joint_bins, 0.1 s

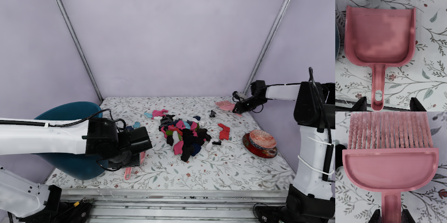R joints -8 127 97 -32 -16 -23, 532 -419 61, 48 22 -85, 34 -94 -4, 21. L joints -67 87 62 -60 -19 -74, 159 168 113, 35 5 -93, 13 -99 -1, 47. Camera -92 8 579, 77 2 -64, 2 -100 -1

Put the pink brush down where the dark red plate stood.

128 128 129 128 128 128 0 128 128 128 128 128 128 127
